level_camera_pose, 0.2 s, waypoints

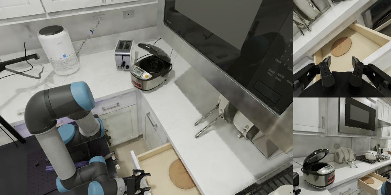R 6 948 299, 81 51 30, -1 52 -86, 56. Camera 927, 0 72 70, 100 0 0
R501737325581551530499552414056

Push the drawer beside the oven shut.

R490738321582547531517533407070
